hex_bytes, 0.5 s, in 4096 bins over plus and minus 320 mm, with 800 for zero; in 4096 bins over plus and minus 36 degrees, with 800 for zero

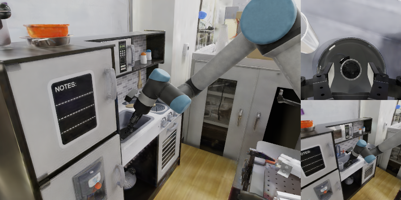R -90 463 788, -46 88 11, 24 1 97, 48. Camera 440, 0 39 92, 100 0 0

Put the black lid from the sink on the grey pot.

8017FD7FE800800800E81
